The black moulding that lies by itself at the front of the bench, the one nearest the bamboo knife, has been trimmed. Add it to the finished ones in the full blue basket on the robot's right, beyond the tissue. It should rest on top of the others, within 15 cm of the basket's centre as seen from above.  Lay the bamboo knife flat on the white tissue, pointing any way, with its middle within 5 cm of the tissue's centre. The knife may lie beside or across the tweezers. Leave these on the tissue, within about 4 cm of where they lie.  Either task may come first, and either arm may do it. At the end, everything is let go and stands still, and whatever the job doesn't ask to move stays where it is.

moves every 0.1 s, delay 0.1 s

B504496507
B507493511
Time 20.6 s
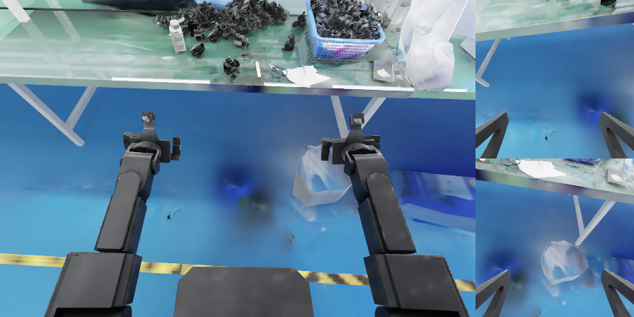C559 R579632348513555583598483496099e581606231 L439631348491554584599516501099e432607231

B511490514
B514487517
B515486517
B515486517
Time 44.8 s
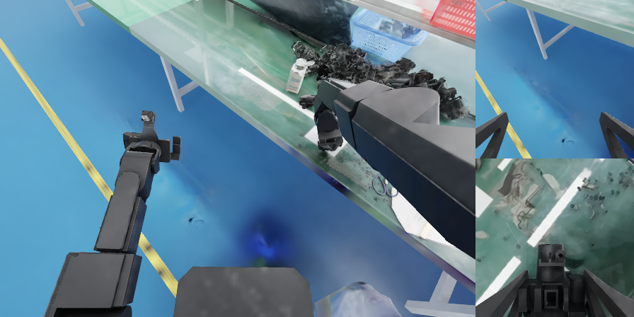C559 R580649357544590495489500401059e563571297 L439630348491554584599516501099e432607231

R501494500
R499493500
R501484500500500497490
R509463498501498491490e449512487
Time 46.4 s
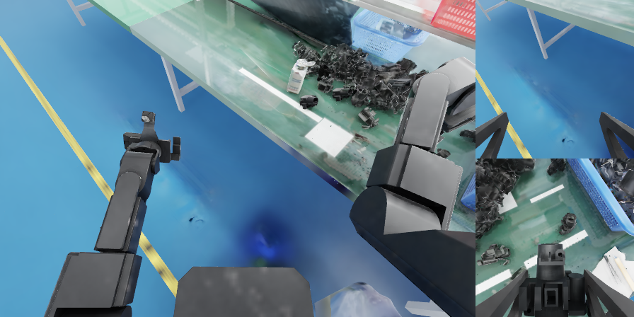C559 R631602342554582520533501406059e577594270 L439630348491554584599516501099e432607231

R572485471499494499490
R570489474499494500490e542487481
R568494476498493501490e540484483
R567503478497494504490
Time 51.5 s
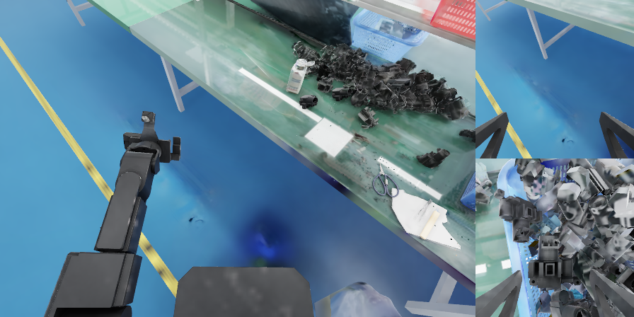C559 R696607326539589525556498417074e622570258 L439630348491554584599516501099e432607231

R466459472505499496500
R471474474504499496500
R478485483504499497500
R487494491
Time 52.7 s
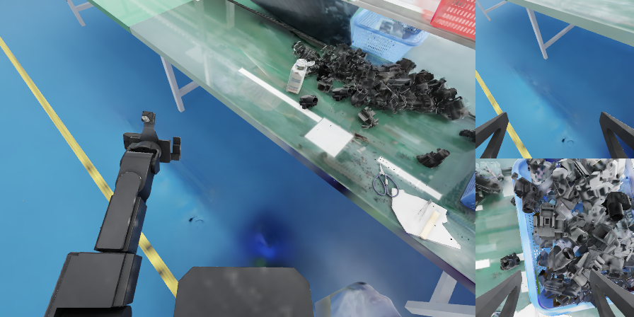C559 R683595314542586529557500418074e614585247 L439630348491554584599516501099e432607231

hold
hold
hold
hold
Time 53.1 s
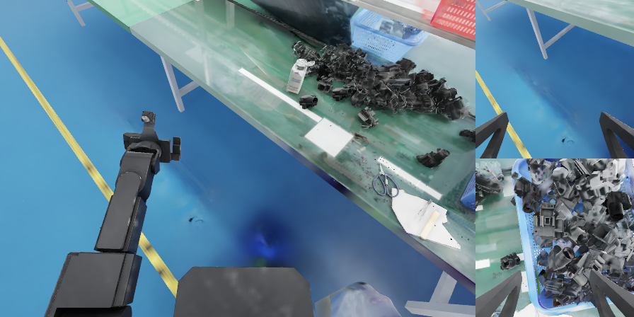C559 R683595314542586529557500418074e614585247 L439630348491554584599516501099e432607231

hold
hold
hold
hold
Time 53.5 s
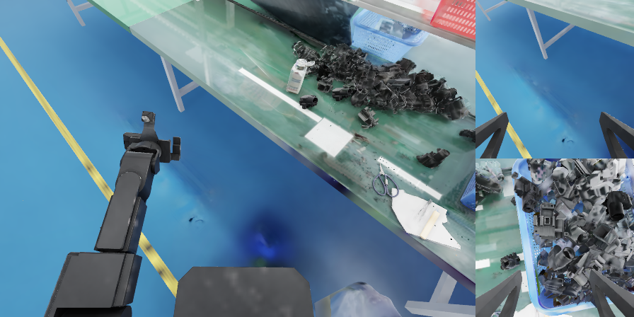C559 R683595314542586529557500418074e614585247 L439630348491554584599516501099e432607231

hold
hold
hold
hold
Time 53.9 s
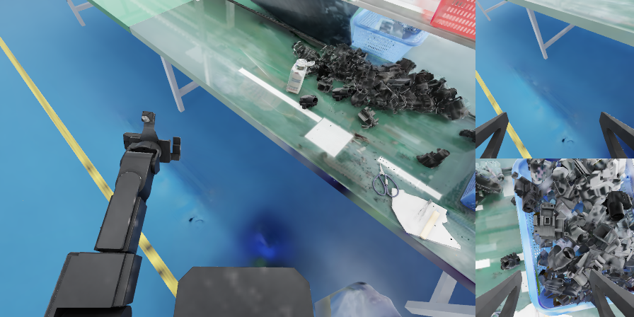C559 R683595314542586529557500418074e614585247 L439630348491554584599516501099e432607231

done
